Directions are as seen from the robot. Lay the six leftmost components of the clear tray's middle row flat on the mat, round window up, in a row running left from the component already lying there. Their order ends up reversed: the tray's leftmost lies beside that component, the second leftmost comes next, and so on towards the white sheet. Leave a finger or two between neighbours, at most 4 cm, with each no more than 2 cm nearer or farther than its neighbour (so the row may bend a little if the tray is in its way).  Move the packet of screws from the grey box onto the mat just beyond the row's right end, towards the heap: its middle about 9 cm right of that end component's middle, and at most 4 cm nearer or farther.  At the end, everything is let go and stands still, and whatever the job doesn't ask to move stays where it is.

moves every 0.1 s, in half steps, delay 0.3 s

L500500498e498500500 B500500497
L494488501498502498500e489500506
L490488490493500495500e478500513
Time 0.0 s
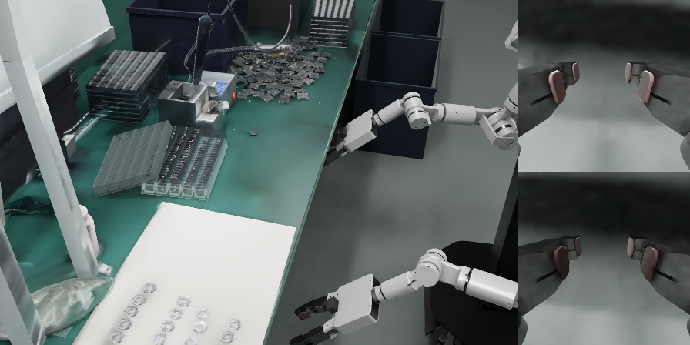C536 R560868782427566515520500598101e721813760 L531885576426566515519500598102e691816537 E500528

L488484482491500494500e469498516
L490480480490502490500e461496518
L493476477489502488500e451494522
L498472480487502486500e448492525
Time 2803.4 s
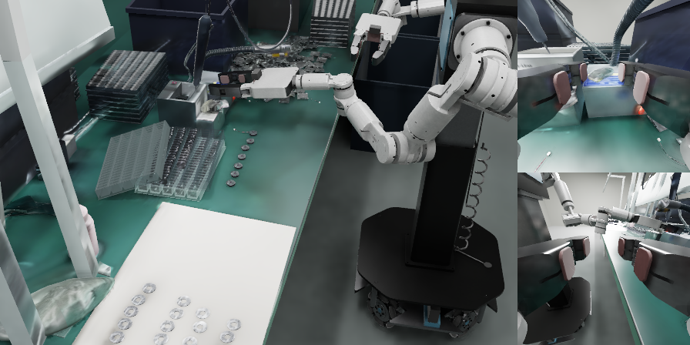C536 R598763788463514408407500538069e716742865 L466768747407519532533503594073e597761636 E500528

L495498503
L495498503
hold
L496498501
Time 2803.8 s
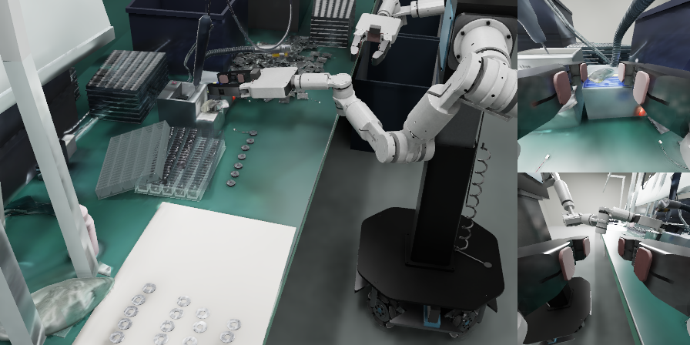C536 R598763788463514408407500538069e716742865 L465768748407519532533503594075e596761636 E500528

L496500501e488492500
L494498501e488492500
L494496501
L496500501
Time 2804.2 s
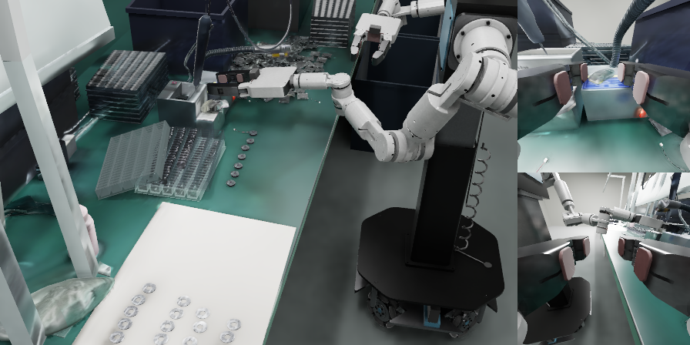C536 R598763788463514408407500538069e716742865 L464767748407519532533502594073e596760637 E500528

hold
hold
hold
hold
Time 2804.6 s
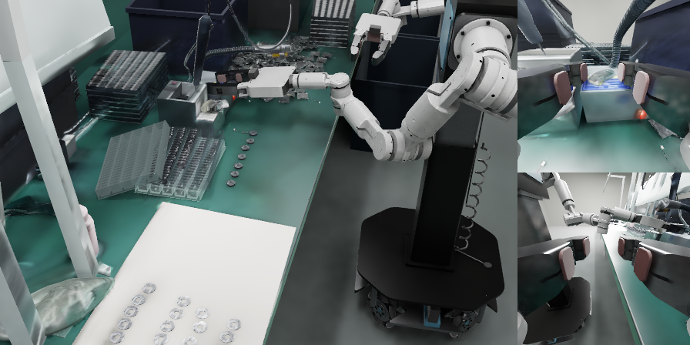C536 R598763788463514408407500538069e716742865 L463768748407519532533503594072e594759637 E500528

hold
hold
hold
hold
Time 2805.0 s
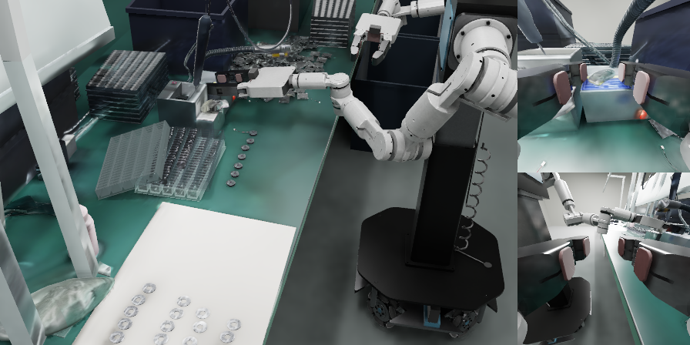C536 R598763788463514408407500538069e716742865 L463768748407519532533503594074e594759637 E500528

hold
hold
hold
hold
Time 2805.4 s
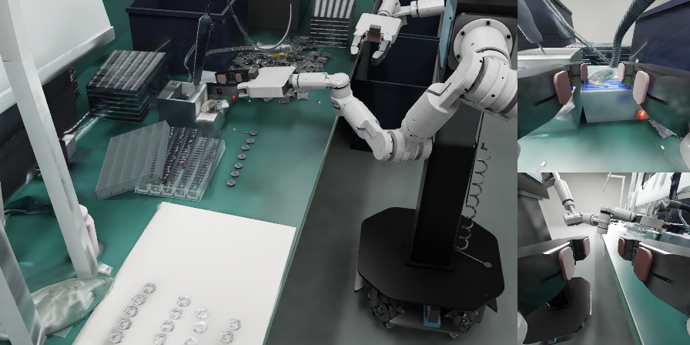C536 R598763788463514408407500538069e716742865 L463768748407519532533503594074e594759637 E500528

hold
hold
hold
hold
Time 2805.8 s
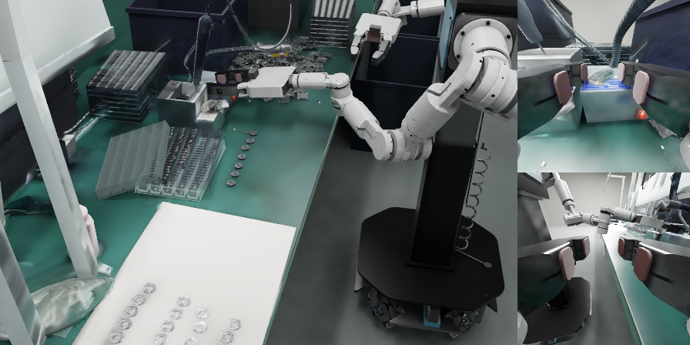C536 R598763788463514408407500538069e716742865 L463768748407519532533503594072e594759637 E500528

hold
hold
hold
hold
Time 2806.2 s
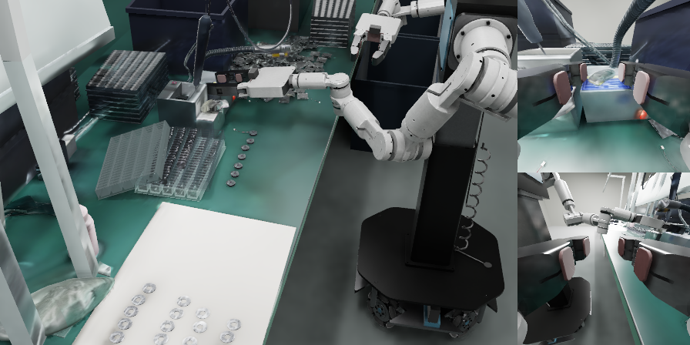C536 R598763788463514408407500538069e716742865 L463768748407519532533503594073e594759637 E500528

hold
hold
hold
hold
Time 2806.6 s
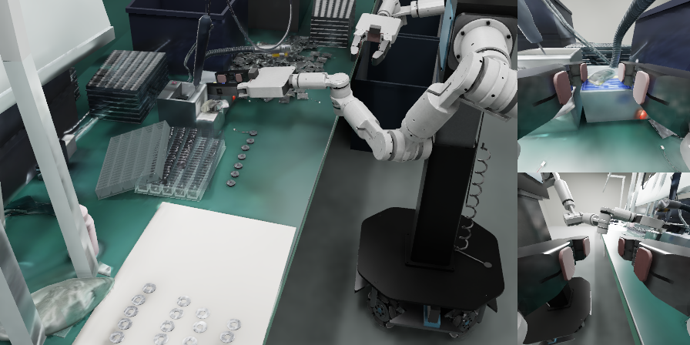C536 R598763788463514408407500538069e716742865 L463768748407519532533503594074e594759637 E500528

hold
hold
hold
hold
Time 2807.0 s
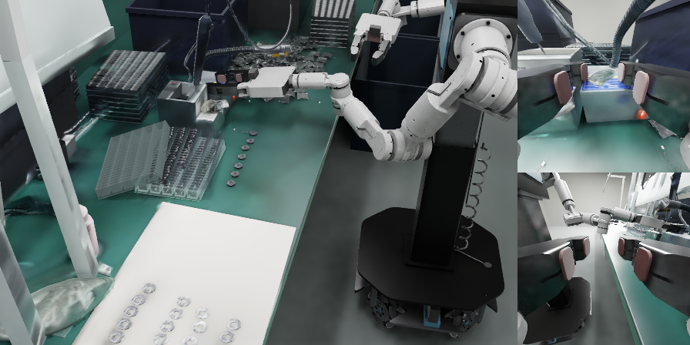C536 R598763788463514408407500538069e716742865 L463768748407519532533503594072e594759637 E500528

hold
hold
hold
hold
